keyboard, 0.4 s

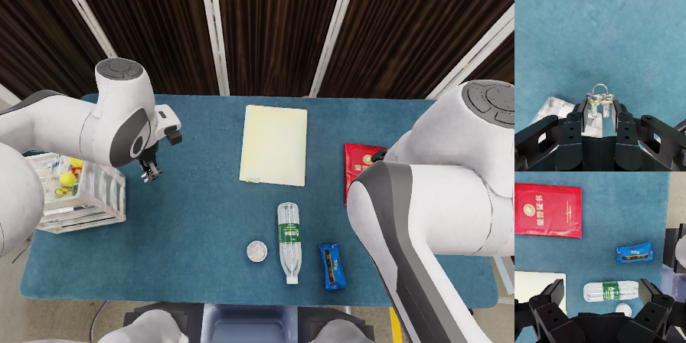R 243 550 152, 2 100 -2, -3 -2 -100, 85. L -281 678 262, -19 97 -17, 59 -3 -81, 28. Camera 856, 1 93 36, 100 -1 0

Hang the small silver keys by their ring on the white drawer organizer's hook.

L> r14 s44 i3 q9 l3 x28
